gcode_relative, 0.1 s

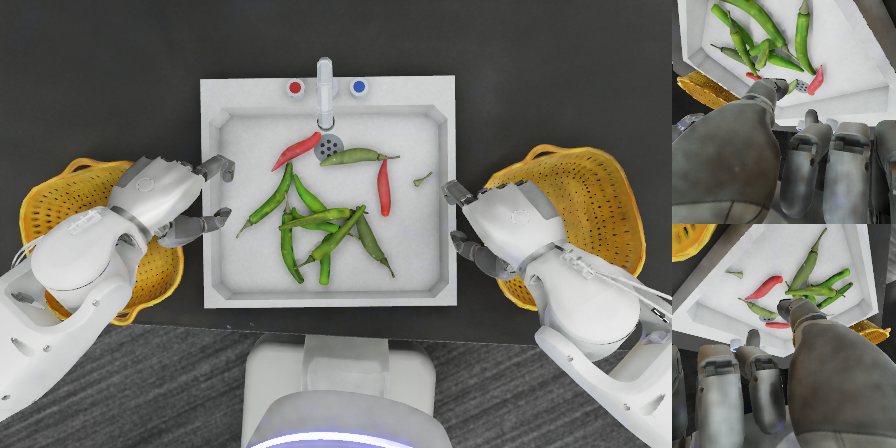R 433 -158 165, 5 20 -98, -99 -14 -8, 35, tips -48 -72 198, -45 -114 196, -24 -75 101, -4 -76 95, 16 -83 86. L 460 161 133, 1 -38 -92, 100 -4 3, 36, tips -47 71 200, -45 114 199, -21 73 101, -1 75 98, 17 80 87. Camera 435 -1 856, -2 1 -100, 1 -100 -1

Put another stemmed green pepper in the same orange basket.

T1 G91 G1 X0.0 Y0.0 Z0.0 A0.0 B0.0 C0.0 S37.6
T2 G91 G1 X13.8 Y-22.5 Z-14.3 A-0.1 B-0.5 C1.6 S38.4
